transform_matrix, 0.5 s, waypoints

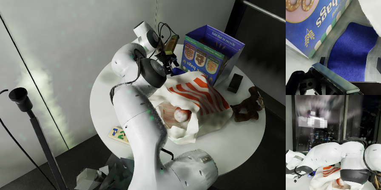R 705 216 22, 11 -64 -76, -99 -10 -5, 87. Camera -213 -4 868, 60 28 -75, 44 -90 2
matrix: 0.041 -0.993 0.107 0.705 -0.760 -0.101 -0.642 0.216 0.648 -0.055 -0.759 0.022; gripper: 0.087

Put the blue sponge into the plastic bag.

matrix: 0.033 -0.994 0.108 0.711 -0.772 -0.094 -0.628 0.219 0.634 -0.062 -0.770 0.015; gripper: 0.088
